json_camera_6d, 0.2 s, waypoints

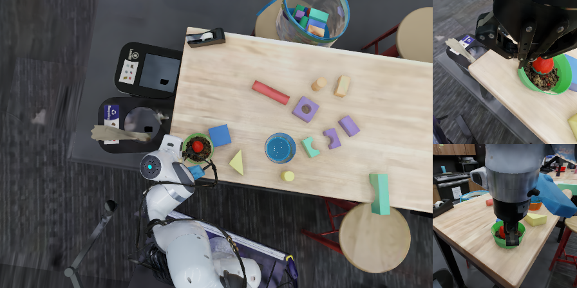R -120 48 1363, 21 -5 98, 83 -52 -21, 2. Camera 1412, 0 -8 -100
{"arm": {"position": [-0.120, 0.048, 1.363], "rotation": [-0.515, -0.855, 0.065, 0.831, -0.516, -0.205], "gripper": 0.002}}

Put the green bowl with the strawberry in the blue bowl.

{"arm": {"position": [-0.118, 0.047, 1.330], "rotation": [-0.518, -0.852, 0.069, 0.829, -0.521, -0.203], "gripper": 0.000}}
